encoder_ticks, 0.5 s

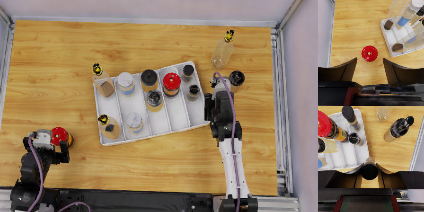R joints 4 79 62 -33 -2 -1, 352 -282 154, 63 6 -77, 9 -100 0, 40. L joints -6 25 32 -38 -2 -2, 208 285 172, 86 -7 -51, -8 -100 1, 88. Camera 17 -92 1465, 25 1 -97, 3 -100 0
2094,2950,2751,1673,2031,2039,40,1976,2329,2415,1620,2031,2029,88

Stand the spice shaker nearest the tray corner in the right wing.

2192,2988,2745,1717,2048,2056,27,1976,2329,2415,1620,2031,2029,88
